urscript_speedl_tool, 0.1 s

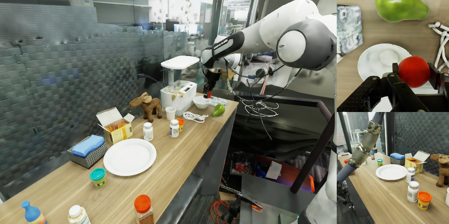R 234 410 932, -10 98 18, -57 9 -82, 40. Camera 530, 0 49 87, 100 0 0

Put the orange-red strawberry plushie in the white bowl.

speedl(in_tool([-0.023, -0.054, 0.029, 0.01, -0.03, 0.01]), a=5)
rq_move(254)
